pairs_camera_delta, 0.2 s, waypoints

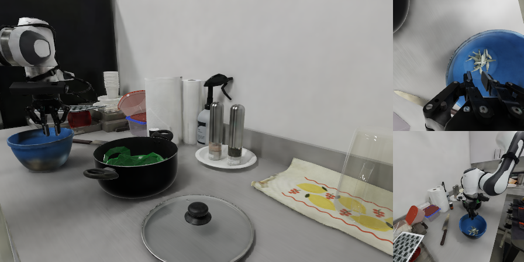R -482 4 811, -2 95 30, -96 6 -27, 26. Camera 368, 2 -96 -29

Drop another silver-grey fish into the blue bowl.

position x=+40 y=-16 z=-34 rotation rx=-0.6 ry=+1.8 rz=-0.9 grip=-1
